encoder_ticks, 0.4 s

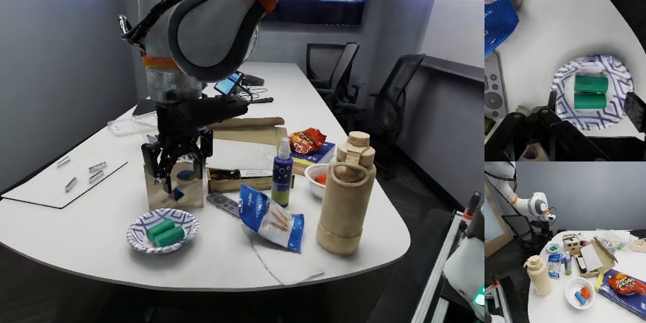R joints 26 15 4 -123 -5 137 33, 493 280 164, 0 -2 -100, 1 100 -2, 70. Camera 78 566 448, 61 -67 -43, -73 -68 2
2339,2214,2098,654,1993,3609,2422,70

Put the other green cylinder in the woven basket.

2337,2219,2100,660,2006,3610,2407,70
